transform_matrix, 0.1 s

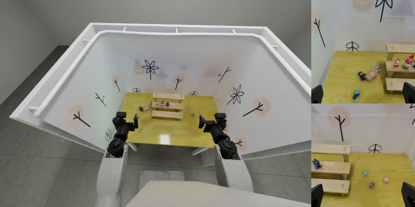R 450 -244 388, 93 1 -36, 0 -100 -1, 89. L 452 235 391, 94 -3 -33, -3 -100 1, 89. Base. Head 0 58. Camera 161 62 988, 54 1 -84, 2 -100 -1
right matrix: 0.359 0.003 0.933 0.450 -0.008 -1.000 0.006 -0.244 0.933 -0.010 -0.359 0.388; gripper: 0.089
left matrix: 0.333 -0.028 0.942 0.452 0.004 -1.000 -0.031 0.235 0.943 0.014 -0.333 0.391; gripper: 0.089
base: 0.000 0.000 0.000
head: 0.000 1.014

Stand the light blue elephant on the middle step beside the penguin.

right matrix: 0.358 0.003 0.934 0.450 -0.008 -1.000 0.006 -0.244 0.934 -0.010 -0.358 0.388
left gripper: 0.090
base: 0.009 0.004 0.000
head: 0.000 1.015
